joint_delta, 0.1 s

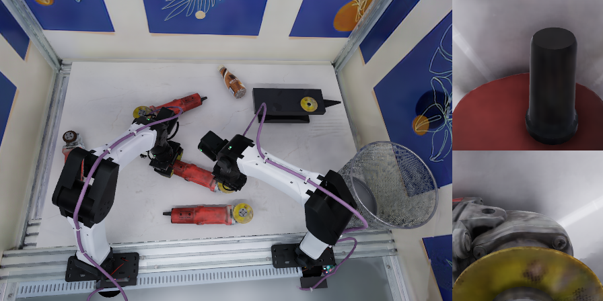R joints 46 105 78 -65 1 78, 230 -71 87, 0 -3 -100, -52 -85 2, 26. L joints -25 115 77 -50 16 -89, 310 105 30, -10 -25 -96, 90 -43 2, 49. Camera -18 23 925, 39 -10 -91, -6 -99 9

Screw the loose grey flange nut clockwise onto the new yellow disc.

R489495488511491589514 L499500499491502481465
